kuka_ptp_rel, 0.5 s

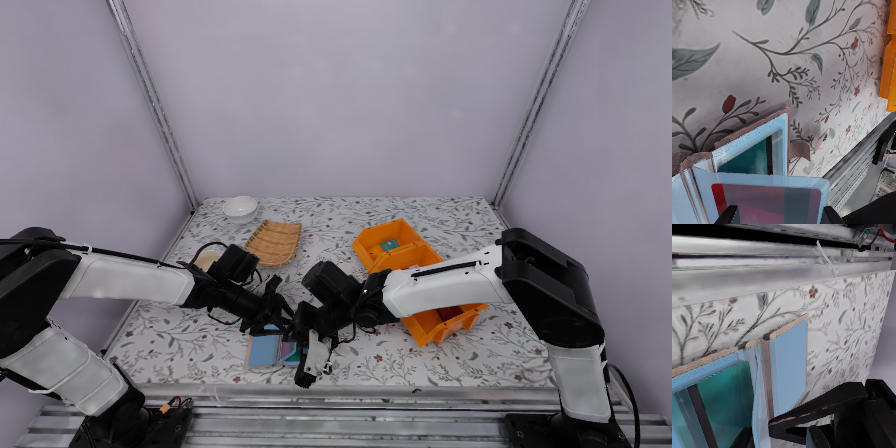R joints 68 120 79 -6 -16 -106, 155 115 73, 0 71 -71, -1 71 71, 27. L joints -36 88 36 -6 35 -48, 199 135 57, 0 -71 -70, 2 -70 71, 43. Camera -169 8 666, 77 2 -64, 2 -100 -1

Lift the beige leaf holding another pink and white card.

R: PTP_REL {A1 0.05, A2 -0.11, A3 -0.14, A4 0.06, A5 0.03, A6 -0.19}
R: GRIP(3.4)
L: PTP_REL {A1 0.06, A2 -0.17, A3 -0.15, A4 -0.10, A5 -0.03, A6 -0.44}
L: GRIP(37.2)
